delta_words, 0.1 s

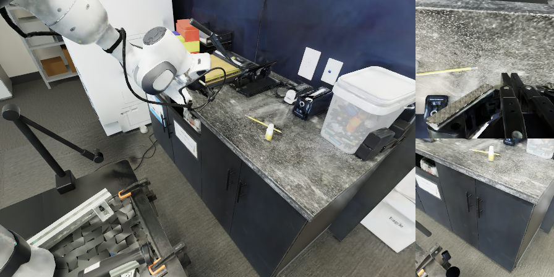R 12 458 744, 45 81 39, -64 -2 77, 7. Camera 984, 0 67 74, 100 0 0

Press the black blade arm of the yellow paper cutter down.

R left 31 up 71 away 13 tipaway 1 ccw 2 tipright 2 close 1
